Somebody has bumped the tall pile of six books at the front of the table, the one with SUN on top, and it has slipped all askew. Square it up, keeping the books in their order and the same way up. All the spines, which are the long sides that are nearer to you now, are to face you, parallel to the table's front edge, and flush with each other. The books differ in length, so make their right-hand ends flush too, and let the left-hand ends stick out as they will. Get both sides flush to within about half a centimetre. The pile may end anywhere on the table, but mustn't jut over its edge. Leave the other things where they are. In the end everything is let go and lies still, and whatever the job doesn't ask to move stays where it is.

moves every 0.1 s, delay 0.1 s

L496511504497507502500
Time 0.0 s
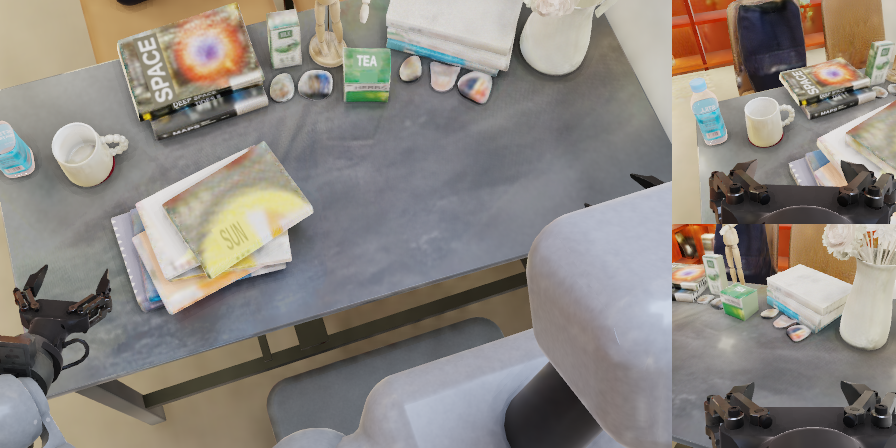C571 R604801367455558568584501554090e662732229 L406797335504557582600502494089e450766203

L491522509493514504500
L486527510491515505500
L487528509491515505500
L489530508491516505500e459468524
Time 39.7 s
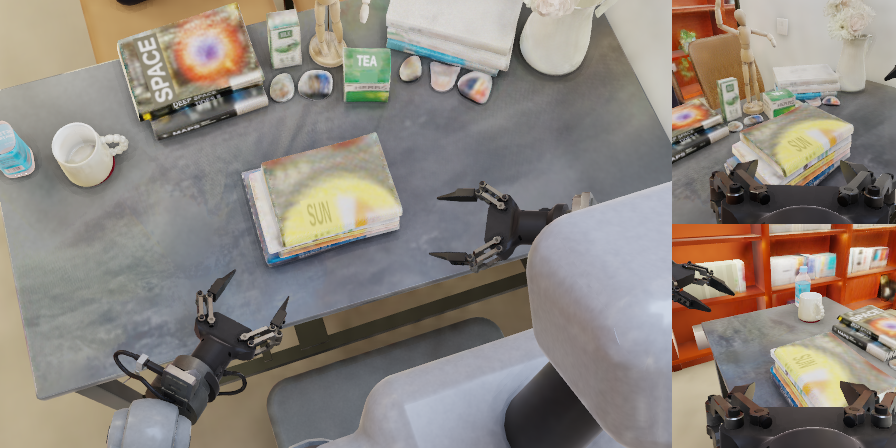C571 R536797350411542516517500599089e646780258 L474796329541542581589500455088e441729187

hold
hold
hold
hold
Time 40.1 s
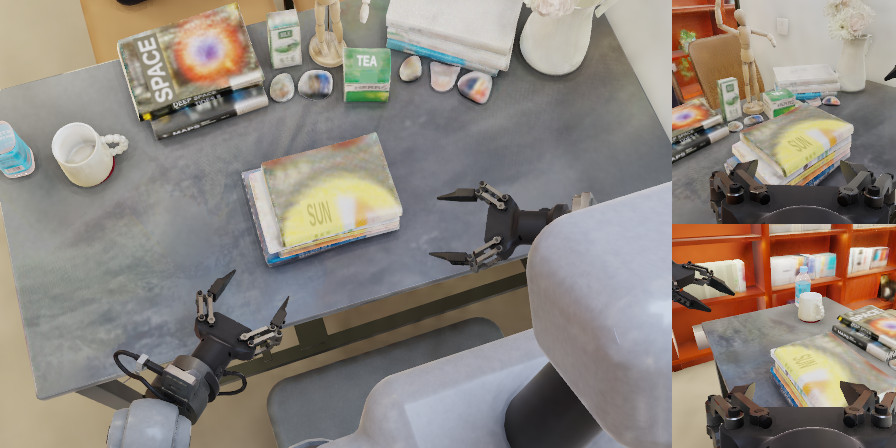C571 R536797350411542516517500599089e646780258 L474796329541542581589500455088e441729187

done
